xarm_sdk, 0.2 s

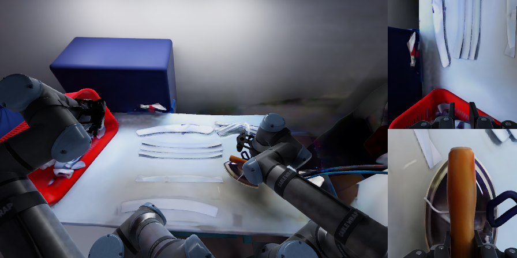R 379 -235 158, 0 0 -100, 94 -34 0, 28. L 374 382 438, 47 0 -88, -88 0 -47, 20. Camera -47 31 953, 62 1 -78, 3 -100 1
right.set_servo_cartesian([379.1, -235.0, 158.2, -179.8, -0.2, 69.9])
right.set_gripper_position(274)
left.set_servo_cartesian([373.7, 382.0, 437.7, -151.9, 0.1, -89.7])
left.set_gripper_position(196)

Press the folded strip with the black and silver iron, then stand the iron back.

right.set_servo_cartesian([316.4, -326.5, 129.1, -179.9, 0.1, 64.5])
right.set_gripper_position(0)
left.set_servo_cartesian([373.7, 382.0, 437.5, -151.9, 0.0, -89.7])
left.set_gripper_position(191)
